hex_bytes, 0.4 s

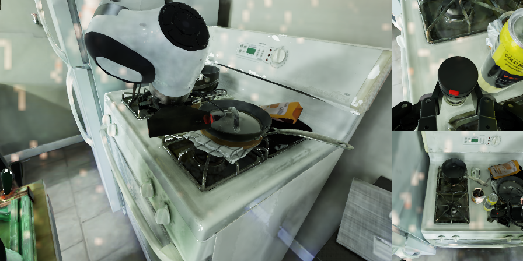R -86 260 505, -21 71 67, 95 0 31, 41. Camera 341, 2 53 85, 100 -4 0

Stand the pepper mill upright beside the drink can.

8047FA8048097FE7F9FF3
